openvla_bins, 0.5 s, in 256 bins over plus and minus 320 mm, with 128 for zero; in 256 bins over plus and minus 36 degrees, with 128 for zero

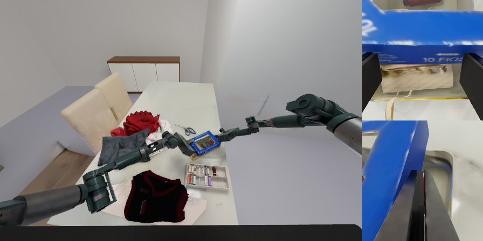R 266 123 932, -55 23 80, 76 -27 59, 0. L 71 194 858, 53 41 75, 49 57 -66, 59. Base. Camera 780, 0 -76 -66

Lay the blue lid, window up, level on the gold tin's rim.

127 129 127 125 125 129 0 127 127 126 130 130 127 191 128 128 128
